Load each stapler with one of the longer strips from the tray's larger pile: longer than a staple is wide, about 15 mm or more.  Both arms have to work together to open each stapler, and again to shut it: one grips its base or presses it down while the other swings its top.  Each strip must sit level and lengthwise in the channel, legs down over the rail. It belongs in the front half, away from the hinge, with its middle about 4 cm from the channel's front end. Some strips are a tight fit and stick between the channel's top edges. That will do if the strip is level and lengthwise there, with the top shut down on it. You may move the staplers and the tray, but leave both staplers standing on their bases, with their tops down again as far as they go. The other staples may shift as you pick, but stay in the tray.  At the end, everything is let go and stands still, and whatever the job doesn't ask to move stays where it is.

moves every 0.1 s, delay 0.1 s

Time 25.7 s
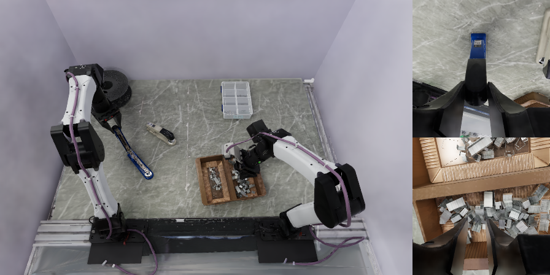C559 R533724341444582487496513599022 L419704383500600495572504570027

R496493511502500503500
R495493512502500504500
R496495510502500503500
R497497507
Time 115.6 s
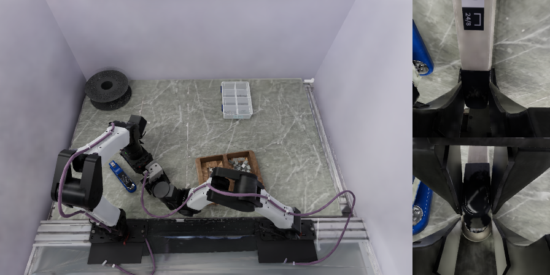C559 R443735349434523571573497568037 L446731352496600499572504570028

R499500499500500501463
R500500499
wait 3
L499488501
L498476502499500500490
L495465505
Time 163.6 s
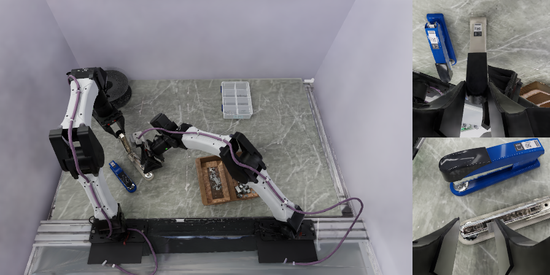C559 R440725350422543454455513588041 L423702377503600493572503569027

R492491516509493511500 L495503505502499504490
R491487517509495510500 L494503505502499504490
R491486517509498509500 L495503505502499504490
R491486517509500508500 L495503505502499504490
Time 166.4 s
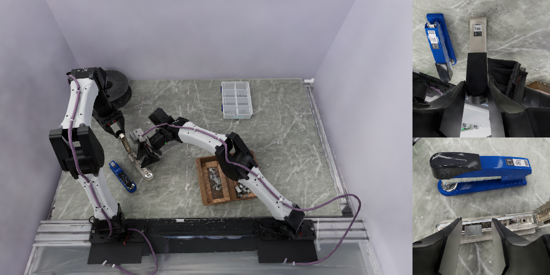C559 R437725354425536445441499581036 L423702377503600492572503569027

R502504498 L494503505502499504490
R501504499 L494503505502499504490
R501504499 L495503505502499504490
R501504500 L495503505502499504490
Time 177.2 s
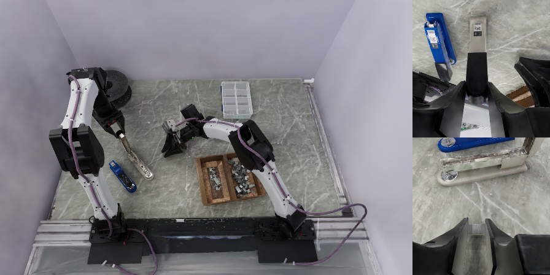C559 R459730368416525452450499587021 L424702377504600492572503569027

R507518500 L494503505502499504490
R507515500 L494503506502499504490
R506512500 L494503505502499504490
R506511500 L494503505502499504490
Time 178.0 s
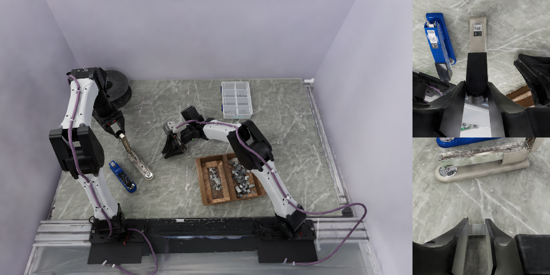C559 R459733367416524451450499586021 L424702377504600492572503569027

R504506501 L494503506502499504490
R503504501 L494503506502499504490
R502504501 L494503506502499504490
R502504501 L494503505502499504490
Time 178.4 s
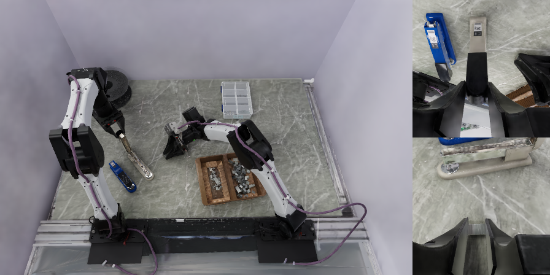C559 R460734367416523451449499586021 L424702377504600492572503569027

R502504501 L494503505502499504490
R501504501 L494503505502499504490
R501504501 L494503506502499504490
R501504501 L494503506502499504490
R501504501 L494503505502499504490
R501504501 L494503505502499504490
R501503501 L494503506502499504490
R501503501 L494503505502499504490
R501501501499501498524 L494503506502499504490
R500499500499501498524 L494503505502499504490
R500496501500501499519 L494503505502499504490
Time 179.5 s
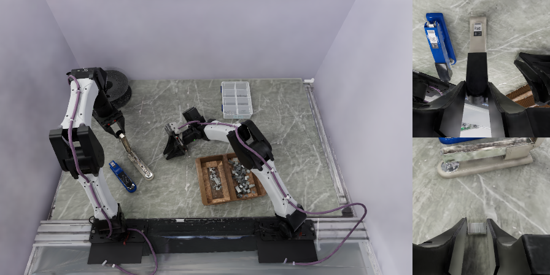C559 R461735367416523451449501586033 L424702377504600492572503569027

R497489500 L494503505502499504490
R496484501 L494503505502499504490
R496478501 L494503506502499504490
R496470501 L494503505502499504490
R496463501 L494503506502499504490
R496456502502506499500 L494503506502499504490
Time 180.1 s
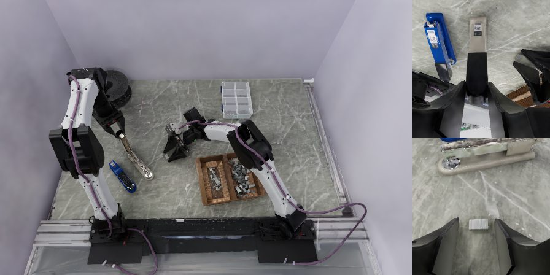C559 R461735367416523450450503586043 L424702377504600492572503569027

R495451503502511499500 L494503506502499504490
R493452503503517498500 L494503505502499504490
R490453506505521500500 L494503505502499504490
R485454508507524501500 L494503505502499504490
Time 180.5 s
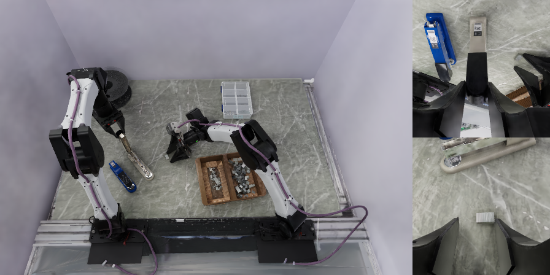C559 R464734366414530459460512591043 L424702377504600492572503569027

R482456509507525502500 L494503506502499504490
R480456508507525502500 L494503506502499504490
R479454509508526503500 L494503506502499504490
R480453510508526503500 L494503505502499504490
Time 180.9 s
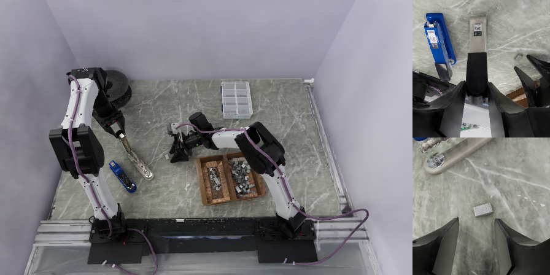C559 R464735367410539479484515598043 L424702377504600492572503569027

R482453511508527503500 L494503506502499504490
R482453511508527503495 L494503506502499504490
R483454510508528503495 L494503506502499504490
R484454510508528503500 L494503506502499504490
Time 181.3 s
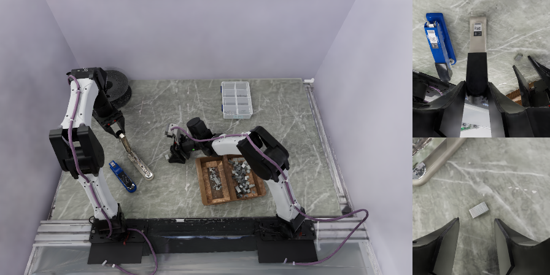C559 R463735368412547499506514599043 L424702377504600492572503569027

R485454510508528504500 L494503505502499504490
R485453511507528504500 L494503505502499504490
R486454511507528504500 L494503506502499504490
R487455509506529504500 L494503506502499504490
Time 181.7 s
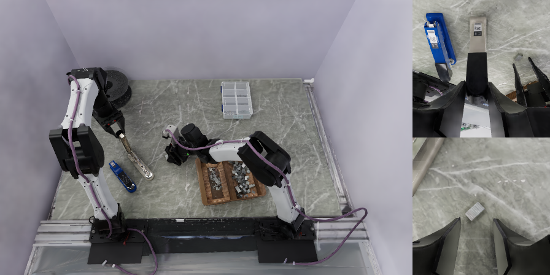C559 R463735370420555523534509594039 L424702377504600492572503569027

R488455508506529504500 L494503506502499504490
R487454508506529504500 L494503505502499504490
R486451510506529504500 L494503505502499504490
R486451510506530504500 L494503505502499504490
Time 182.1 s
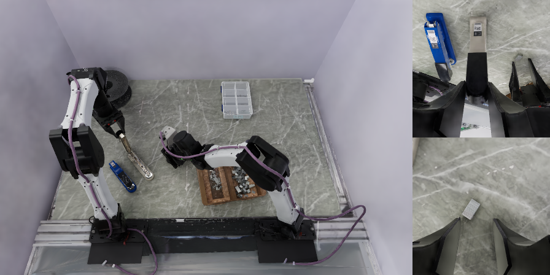C559 R463737370434562542556504583039 L424702377504600492572503569027

R486452511506530505500 L494503506502499504490
R487457509506530505495 L494503506502499504490
R488464508505530504495 L494503505502499504490
R489475506505523505500 L494503506502499504490
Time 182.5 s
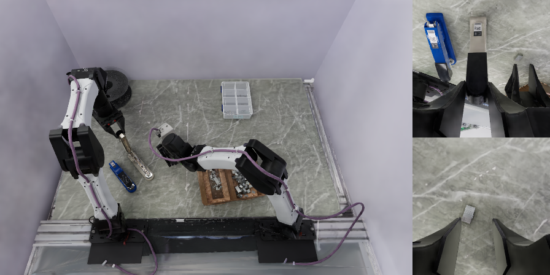C559 R463733372448564557573499569038 L424702377504600492572503569027

R490485504504515505500 L494503506502499504490
R492489502504509507500 L494503506502499504490
R488486502504505508500 L494503505502499504490
R484481502505503510500 L494503506502499504490
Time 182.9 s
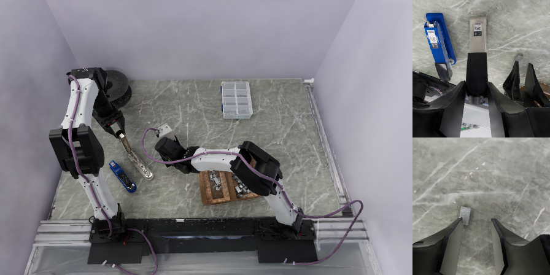C559 R464735373461566564583494556034 L424702377504600492572503569027

R484482501505503510500 L494503506502499504490
R483484501505502510500 L494503506502499504490
R483486501505502510500 L494503506502499504490
R484488501505502510500 L494503506502499504490
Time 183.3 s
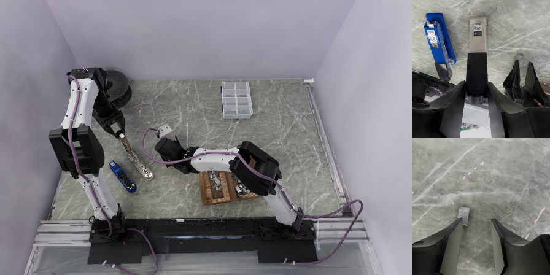C559 R464735374461565565583495555034 L424702377504600492572503569027

R485488500505502509500 L494503505502499504490
R485488499504502508500 L494503505502499504490
R486488499504501508500 L494503506502499504490
R487488498504501508500 L494503506502499504490
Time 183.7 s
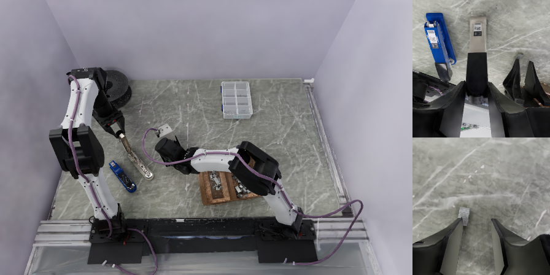C559 R463735374461564566584495555034 L424702377504600492572503569027

R486488498503501507500 L494503505502499504490
R487488498503501507500 L494503505502499504490
R488488499503501506500 L494503506502499504490
R490489500503501506500 L494503506502499504490
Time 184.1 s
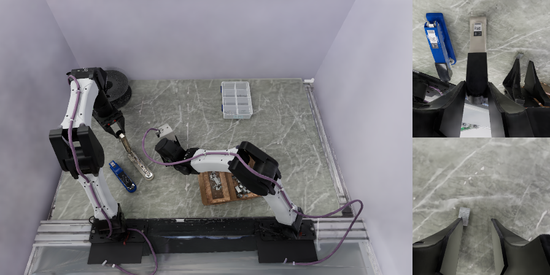C559 R463735374460563567584496554034 L424702377504600492572503569027

R491489500502500505500 L494503505502499504490
R494490501502500504500 L494503506502499504490
R498492502 L494503506502499504490
R499493502 L494503506502499504490
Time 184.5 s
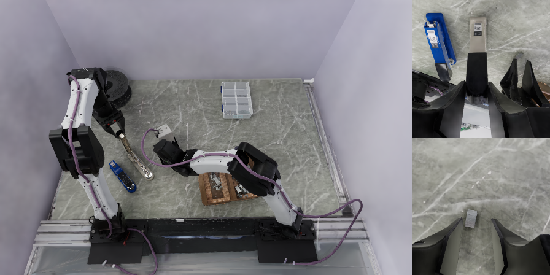C559 R460734374458560568585498553034 L424702377504600492572503569027

R500495501 L494503505502499504490
R501496501 L494503506502499504490
R501496500 L494503506502499504490
R501496500 L494503506502499504490
R501496500 L494503505502499504490
R500495500 L494503506502499504490
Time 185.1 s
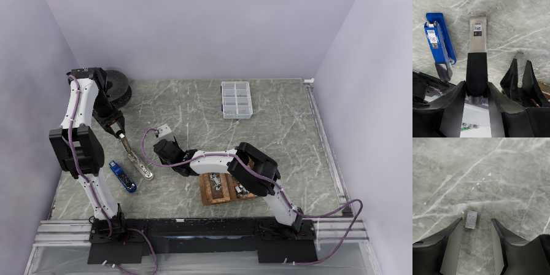C559 R460734374458559569585499553034 L424702377504600492572503569027

R500495501 L494503505502499504490
R500495500 L494503506502499504490
R500495500 L494503506502499504490
R499495500 L494503505502499504490
R497496501500506500500 L494503506502499504490
R495499501500512500500 L494503506502499504490
R493501501500515500500 L494503506502499504490
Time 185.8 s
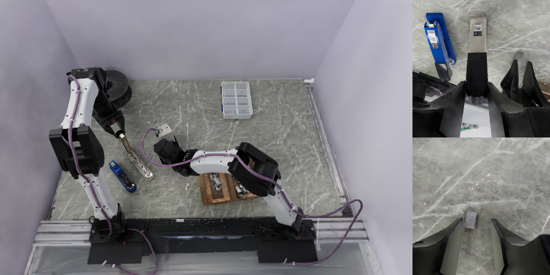C559 R461733374459559570586498552034 L424702377504600492572503569027

R491506501499513500495 L494503505502499504490
R497519501498510498495 L494503506502499504490
R504530501497508495500 L494503506502499504490
R505529500497505495500 L494503506502499504490
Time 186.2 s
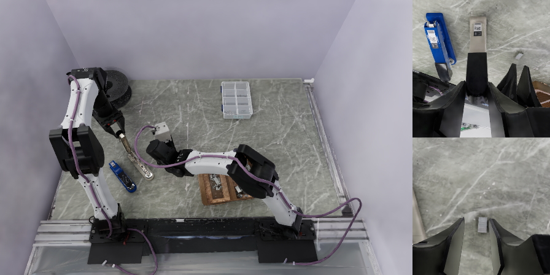C559 R457728374464556575590501543030 L424702377504600492572503569027

R502522501498504496500 L494503506502499504490
R501517501498502497500 L494503505502499504490
R500517501498502497500 L494503506502499504490
R500517501498502496500 L494503506502499504490
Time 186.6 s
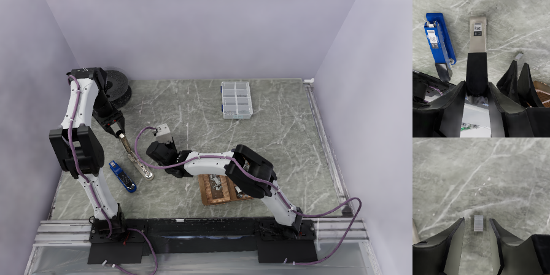C559 R458730374466557575591501540030 L424702377504600492572503569027

R500517501498501496500 L494503506502499504490
R500516501498501496500 L494503506502499504490
R502511500499501497500 L494503506502499504490
R500503500 L494503506502499504490
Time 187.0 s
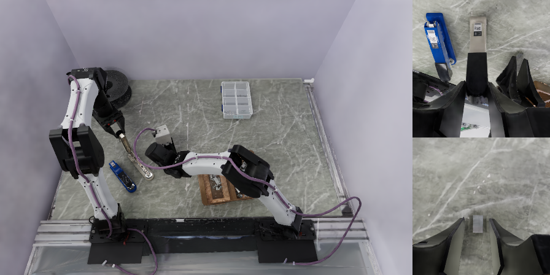C559 R459735375469559575592498540030 L424702377504600492572503569027

R499497500 L494503506502499504490
R498496501 L494503506502499504490
R499498501 L494503506502499504490
L494503506502499504490
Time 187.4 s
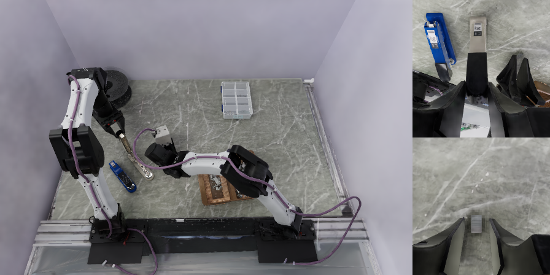C559 R459735375470559575592498539030 L424702377504600492572503569027

L494503506502499504490
L494503506502499504490
L494503506502499504490
R500500500500499501494 L494503506502499504490
R500501500500499500494 L494503506502499504490
R500502500 L494503506502499504490
R500503499 L494503506502499504490
R500503499 L494503506502499504490
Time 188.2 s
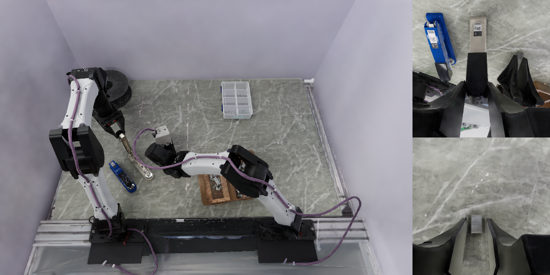C559 R459735375470559575592498539024 L424702377504600492572503569027

R500503499 L494503506502499504490
R500503499 L494503506502499504490
R500503499 L494503506502499504490
R500503499 L494503506502499504490
R501504498 L494503506502499504490
R501504498 L494503506502499504490
R502505498 L494503506502499504490
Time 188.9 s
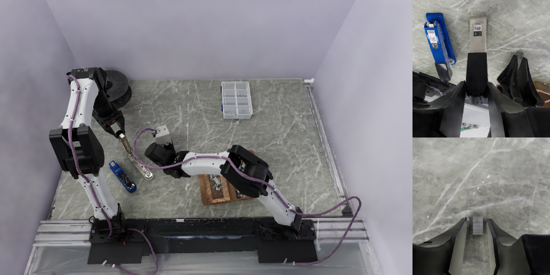C559 R458735375469558575592499539024 L424702377504600492572503569027

R502505498 L494503506502499504490
R502505498 L494503506502499504490
R502504498 L494503506502499504490
R501503499 L494503506502499504490
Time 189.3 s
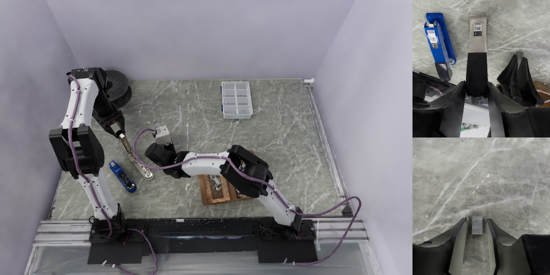C559 R458735375469558575592498539024 L424702377504600492572503569027

R501502499 L494503505502499504490
L494503505502499504490
L494503506502499504490
R500501500 L494503506502499504490
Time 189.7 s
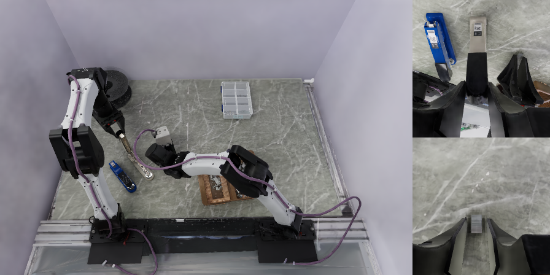C559 R459736375469559575592498539024 L424702377504600492572503569027

R500502500 L494503506502499504490
R500502500499500500476 L494503506502499504490
R500502500499500500476 L494503506502499504490
R500501500499501500486 L494503506502499504490
R500501499500501500489 L494503506502499504490
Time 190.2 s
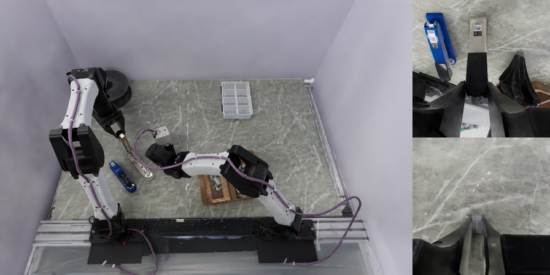C559 R459736374469559574592498540012 L424702377504600492572503569027

R500501499500501500489 L494503505502499504490
R500501500500501500489 L494503506502499504490
L494503506502499504490
L494503506502499504490
L494503506502499504490
L494503506502499504490
L494503506502499504490
L494503506502499504490
L494503505502499504490
L494503506502499504490
L494503506502499504490
L494503506502499504490
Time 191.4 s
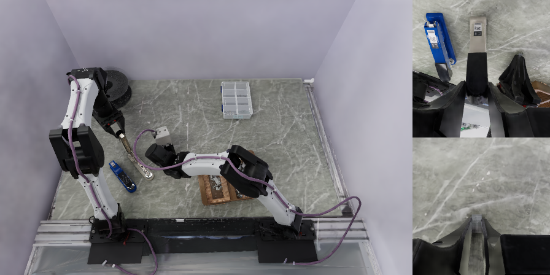C559 R459736375469559575592498539012 L424702377504600492572503569027

L494503506502499504490
L494503506502499504490
L494503506502499504490
R500499499 L494503506502499504490
R500498500 L494503506502499504490
R500494500 L494503506502499504490
R500490499 L494503506502499504490
R498468498 L494503505502499504490
R497446498 L494503506502499504490
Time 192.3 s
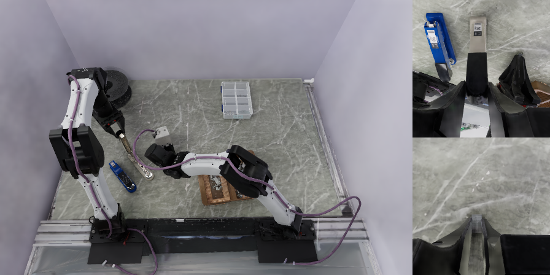C559 R459736374470560575592497539012 L424702377504600492572503569027

R489440492499493501490 L494503506502499504490
R481439487500488503490 L494503505502499504490
R474449479499481503490 L494503506502499504490
R467458473500475503490 L494503506502499504490
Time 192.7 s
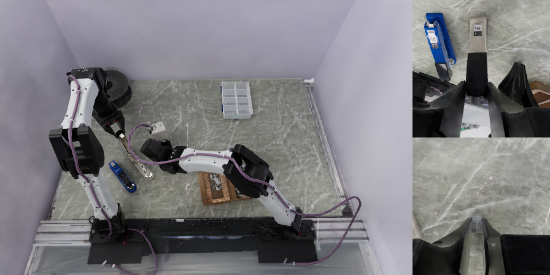C559 R456729373470563572591496542012 L424702377504600492572503569027

R463465471500472503490 L494503506502499504490
R464470473500472504490 L494503506502499504490
R471471482501478505490 L494503506502499504490
R473475486502485505490 L494503506502499504490
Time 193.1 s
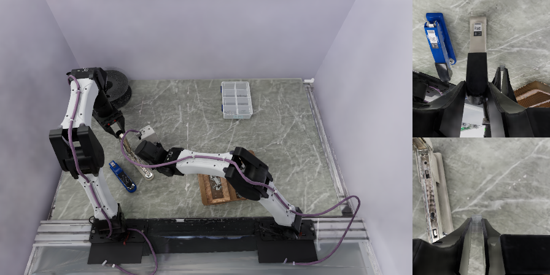C559 R448727365456566561580497560012 L424702377504600492572503569027

R476480489503490505490 L494503506502499504490
R476482489503493505490 L494503506502499504490
R479489489503494504490 L494503506502499504490
R483491492502496504490 L494503506502499504490
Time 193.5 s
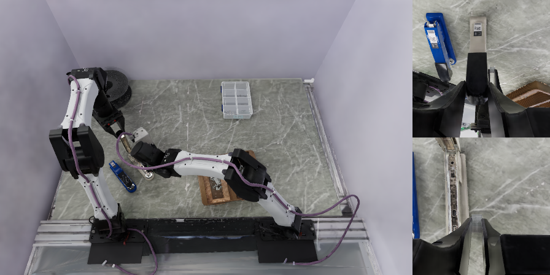C559 R443725361451565558575498566012 L424702377504600492572503569027

R485490495502497504490 L494503506502499504490
R485486496503497505490 L494503506502499504490
R484484496503498505490 L494503506502499504490
R485485496503498505490 L494503506502499504490
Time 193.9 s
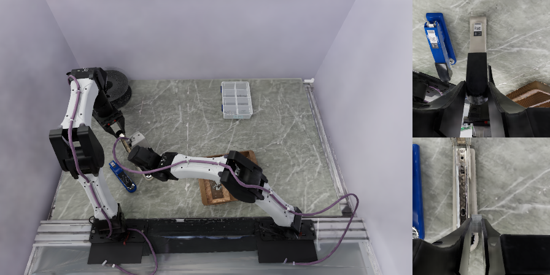C559 R441728359451566556574498568012 L424702377504600492572503569027

R486484498503499505490 L494503506502499504490
R487483497502498506490 L494503506502499504490
R488482497502498506490 L494503506502499504490
R488481497502498506490 L494503506502499504490
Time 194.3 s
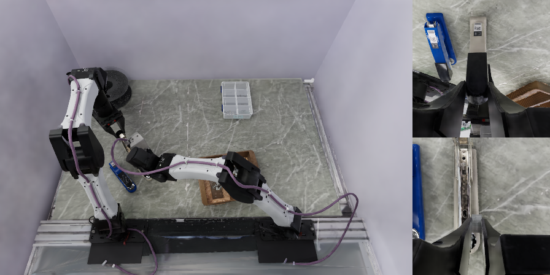C559 R440729359451566557574496567012 L424702377504600492572503569027

R488481497502498506490 L494503506502499504490
R488481497502498506490 L494503506502499504490
R489482497502498506490 L494503506502499504490
R489483497502498506490 L494503506502498504490
R489483497501498506490 L494503506502498504490
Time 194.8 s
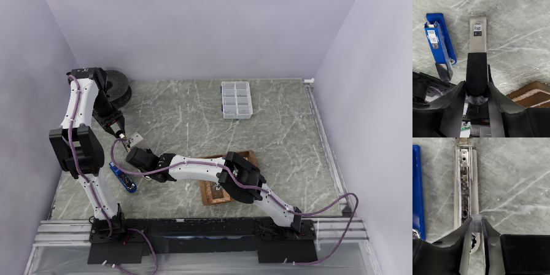C559 R440728359451566558574496567012 L424702377504600492572503569027

R490484498501498505490 L494503506502498504490
R490484498501498505490 L494503506502498504490
R491486499501498505490 L494503506502498504490
R493489498500498505490 L494503506502497504490
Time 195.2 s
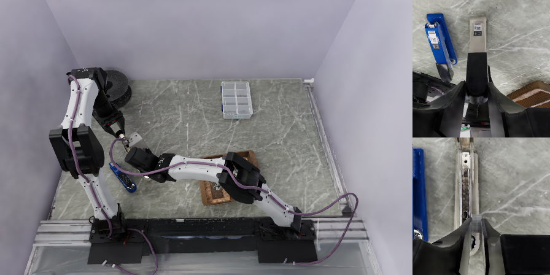C559 R439727359451565558574496567012 L424702377504600492573503568027

R494490498500499504490 L494503506502497504490
R495491498500499504490 L494503506502497504490
R495491498500499504490 L494503506502497504490
R495491498500499504490 L494503506502497504490
R496492499500499503490 L495503506502496504490
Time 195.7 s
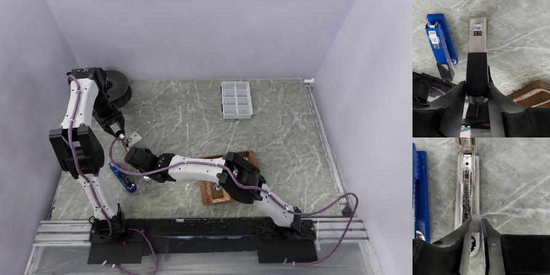C559 R438726359450564558574497568012 L423702376503600492574503567027

R499495499 L495503507502496504490
R500498499 L495503507503496504490
R504504499 L495503508503496504490
R516514507499504493490 L494502509503496504490
